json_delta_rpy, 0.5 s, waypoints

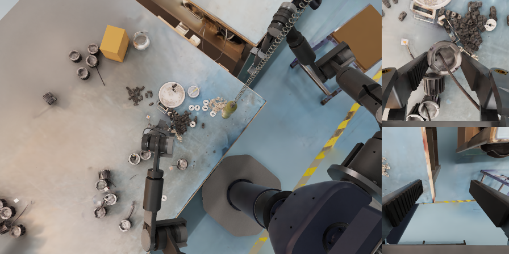R 447 -418 115, -6 -1 -100, -2 -100 1, 74. L 585 47 69, 9 -24 -97, -94 -34 0, 49. Camera 398 109 1376, 8 -11 -99, -76 -65 1

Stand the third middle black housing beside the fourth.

{"right": {"position": {"x": 0.9, "y": -2.0, "z": 0.0}}, "left": {"position": {"x": -97.5, "y": -16.7, "z": -9.5}, "rotation": {"roll": -0.1, "pitch": 0.5, "yaw": 39.3}, "grip": 0.51}}
